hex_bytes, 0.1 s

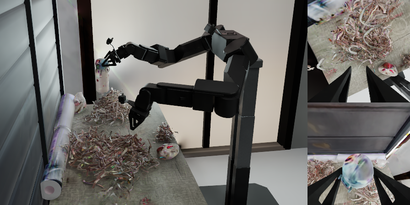R -276 486 1969, -87 47 -11, -13 -1 99, 72. L -83 621 1416, -35 93 12, 29 -1 96, 35. Camera 848, 0 34 94, 100 0 0

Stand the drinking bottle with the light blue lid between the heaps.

7DA78F7DD8478037D5AF7800800800800800800A2C
